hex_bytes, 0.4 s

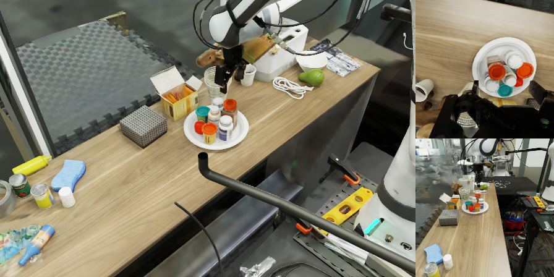R 72 731 971, 0 100 0, -60 0 -80, 82. Camera 912, 0 70 71, 100 0 0

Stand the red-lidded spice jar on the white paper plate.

7FB7FE7FF800800800000
